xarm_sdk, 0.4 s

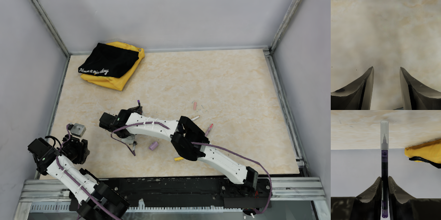R 328 126 90, 68 -18 -72, 24 97 -1, 9. L 148 355 77, 68 -19 -71, -31 -95 -5, 36. Camera -162 -26 962, 49 4 -87, 0 -100 -4
right.set_servo_cartesian([327.5, 126.3, 90.1, -179.2, 44.3, 166.7])
right.set_gripper_position(82)
left.set_servo_cartesian([148.0, 354.5, 77.1, -176.2, -44.8, -20.5])
left.set_gripper_position(342)

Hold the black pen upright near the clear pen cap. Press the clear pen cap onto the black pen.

right.set_servo_cartesian([331.9, 128.1, 96.8, -180.6, 46.2, 165.6])
right.set_gripper_position(0)
left.set_servo_cartesian([144.6, 347.4, 75.5, -179.5, -44.6, -18.2])
left.set_gripper_position(348)
